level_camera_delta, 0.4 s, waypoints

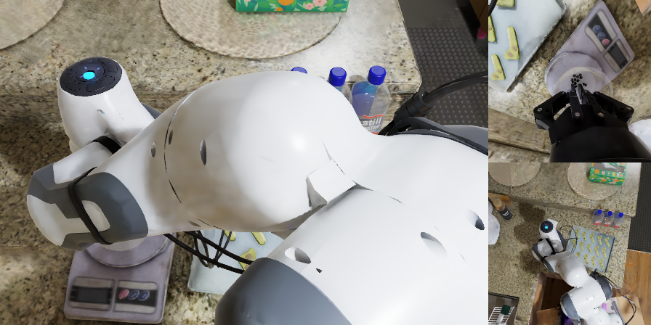R -184 763 454, -6 100 7, -80 -1 -60, 13. Camera 812, 2 80 60, 100 -2 0

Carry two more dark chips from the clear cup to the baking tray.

R500502500500500500499
